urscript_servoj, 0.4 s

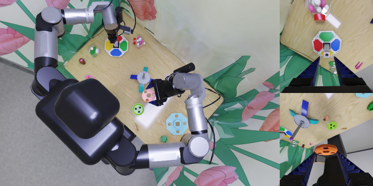R joints -80 -62 63 -95 -122 90 -3, 274 -116 263, -41 30 -86, -58 -81 0, 73. L joints -68 66 -69 -83 85 75 104, 412 306 120, 1 -1 -100, -76 -65 0, 51. Camera 157 -153 1235, 9 8 -99, 68 -73 0
servoj([-1.3893, -1.0839, 1.0966, -1.6586, -2.1217, 1.5741, -0.0511]) # right
rq_move(76) # right
servoj([-1.1902, 1.1536, -1.2070, -1.4446, 1.4776, 1.3123, 1.8221]) # left
rq_move(128) # left

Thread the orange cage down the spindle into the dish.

servoj([-1.4190, -1.0067, 1.1076, -1.5794, -2.1061, 1.4694, 0.1246]) # right
rq_move(176) # right
rq_move(125) # left
